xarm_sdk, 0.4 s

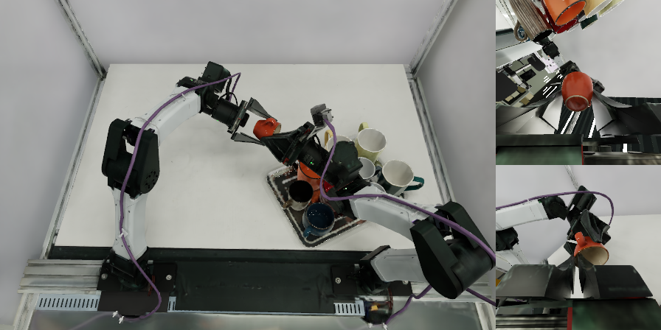R 292 -33 236, 62 77 13, 71 -49 -51, 8. L 320 -30 226, -33 -89 -30, 78 -44 45, 61. Camera -182 -6 940, 49 3 -87, 2 -100 -2
right.set_servo_cartesian([291.7, -33.2, 236.5, -75.5, -58.4, -51.2])
right.set_gripper_position(75)
left.set_servo_cartesian([319.8, -29.6, 225.8, 123.4, 57.0, 8.7])
left.set_gripper_position(569)

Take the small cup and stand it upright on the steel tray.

right.set_servo_cartesian([294.0, -33.3, 242.4, -73.4, -58.4, -53.6])
right.set_gripper_position(0)
left.set_servo_cartesian([321.4, -30.5, 225.9, 123.0, 55.9, 8.9])
left.set_gripper_position(850)
